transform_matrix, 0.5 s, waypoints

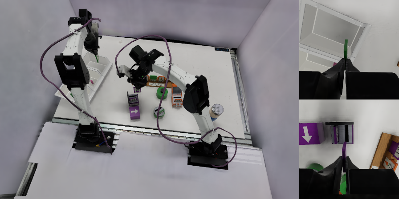R 272 110 134, -15 48 -86, 97 24 -3, 6. L 462 382 171, 38 6 -92, 15 -99 -1, 5. Camera -198 5 891, 47 3 -88, 11 -99 2
right matrix: -0.192 0.970 -0.147 0.272 0.842 0.240 0.484 0.110 0.505 -0.032 -0.863 0.134; gripper: 0.006
left matrix: 0.912 0.151 0.380 0.462 0.136 -0.989 0.065 0.382 0.386 -0.007 -0.923 0.171; gripper: 0.005

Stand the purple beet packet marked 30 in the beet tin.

right matrix: -0.219 0.966 -0.139 0.263 0.823 0.260 0.506 0.137 0.524 -0.003 -0.852 0.103; gripper: 0.000
left matrix: 0.905 0.176 0.387 0.465 0.160 -0.984 0.075 0.390 0.394 -0.006 -0.919 0.151; gripper: 0.000
